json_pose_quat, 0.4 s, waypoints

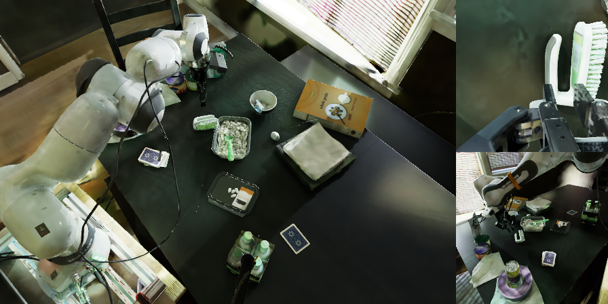R 676 132 88, -22 -22 -95, -63 -71 31, 23. Camera 82 -510 1086, 40 34 -85, 64 -76 0
{"arm": {"position": [0.676, 0.132, 0.088], "rotation": [0.145, 0.923, -0.351, -0.064], "gripper": 0.023}}

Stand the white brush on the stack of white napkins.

{"arm": {"position": [0.663, 0.113, 0.021], "rotation": [0.146, 0.922, -0.352, -0.060]}}
